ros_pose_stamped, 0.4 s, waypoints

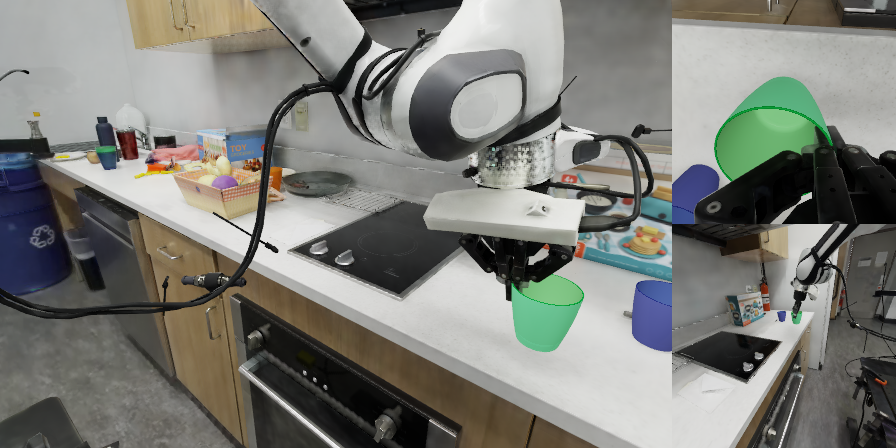R 617 -285 95, 24 -11 -96, -1 99 -12, 4. Camera 159 -368 350, 71 60 -37, 65 -76 -1
pose: {position: {x: 0.6165, y: -0.2850, z: 0.0954}, orientation: {x: -0.014, y: 0.991, z: -0.059, w: 0.120}}
gripper: {position: 0.0040}

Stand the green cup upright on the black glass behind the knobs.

pose: {position: {x: 0.6970, y: -0.1395, z: 0.0946}, orientation: {x: -0.013, y: 0.991, z: -0.059, w: 0.123}}
gripper: {position: 0.0000}
